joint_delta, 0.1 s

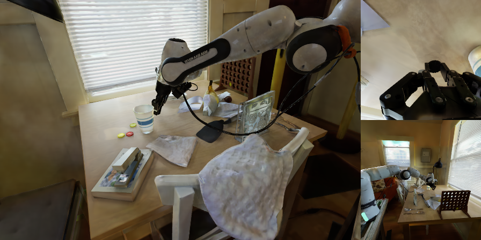R joints 19 77 -12 -40 18 137 -13, 857 228 44, 34 14 -93, -37 93 0, 29. Camera 167 734 441, 64 -61 -47, -71 -70 -6

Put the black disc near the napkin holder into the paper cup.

R510449496434500505493471
